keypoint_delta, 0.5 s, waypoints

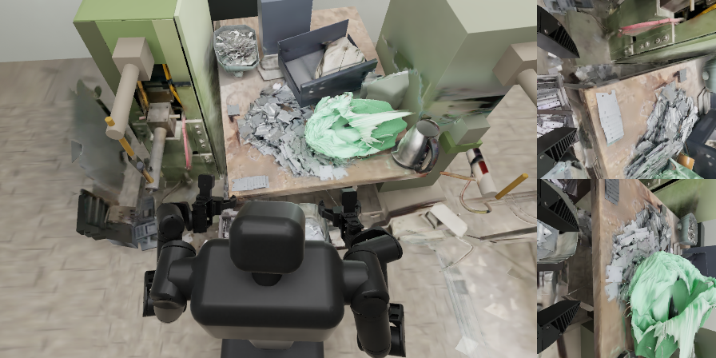R 222 1087 548, -10 57 82, 99 0 12, 94. L -202 1120 586, 16 70 69, 98 -6 -17, 94. Camera 1219, -2 86 51, 100 2 0

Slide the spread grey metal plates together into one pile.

L554530657501554381500578348
